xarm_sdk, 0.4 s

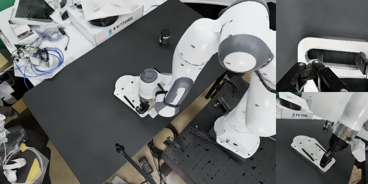R 385 195 17, -1 -1 -100, 3 100 -1, 56. Camera 118 527 1034, 32 -33 -89, -71 -70 0
arm.set_servo_cartesian([384.5, 194.7, 16.9, -179.6, -0.3, 178.4])
arm.set_gripper_position(566)

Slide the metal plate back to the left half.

arm.set_servo_cartesian([384.6, 195.0, 96.2, -179.7, -0.2, 178.5])
arm.set_gripper_position(576)
